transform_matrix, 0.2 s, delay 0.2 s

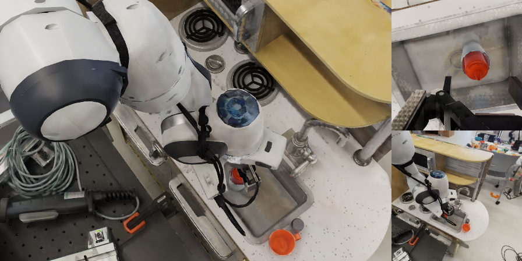R 552 -119 60, 8 -1 -100, 16 99 0, 73. Camera 267 -369 1144, 22 32 -92, 83 -55 0
matrix: -0.983 0.161 0.083 0.552 0.160 0.987 -0.014 -0.119 -0.084 -0.001 -0.996 0.060; gripper: 0.073

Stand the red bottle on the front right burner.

matrix: -0.983 0.161 0.083 0.555 0.160 0.987 -0.015 -0.118 -0.085 -0.001 -0.996 0.016
